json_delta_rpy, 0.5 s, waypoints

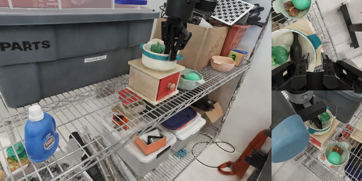R 682 -68 175, 4 -2 -100, -93 35 -4, 26. Camera 360 371 346, 62 -60 -51, -65 -75 9

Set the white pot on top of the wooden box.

{"arm": {"position": {"x": 0.5, "y": 0.8, "z": 20.9}, "grip": 0.30}}
